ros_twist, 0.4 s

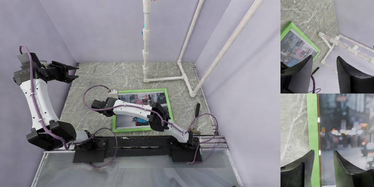R 219 152 86, 63 -2 -78, 3 -100 5, 33. L 329 349 341, 75 -26 -61, 57 -21 79, 42. Camera -123 6 855, 52 -3 -86, -2 -100 2

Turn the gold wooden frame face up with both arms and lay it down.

right_twist: {linear: {x: 0.008, y: -0.059, z: 0.009}, angular: {x: -0.08, y: 0.03, z: 0.00}}
right_gripper: {position: 0.032}
left_twist: {linear: {x: 0.000, y: 0.000, z: 0.000}, angular: {x: 0.00, y: 0.00, z: 0.00}}
left_gripper: {position: 0.042}
